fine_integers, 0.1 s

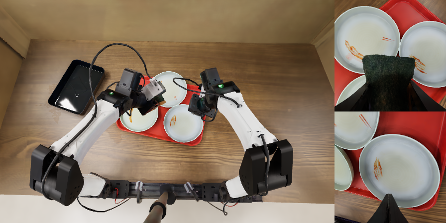R 317 -107 120, 6 32 -94, -23 -92 -33, 0. L 346 54 154, 32 -50 -81, -82 -57 2, 40. Camera 50 -14 874, 33 2 -94, 3 -100 -1
31670,-10678,12028,-27863,3378,-259,0,34638,5412,15391,24182,-12542,7778,4044

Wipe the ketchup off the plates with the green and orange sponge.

31646,-10685,12037,-27870,3382,-236,0,34339,2370,16995,22885,-13802,8036,0
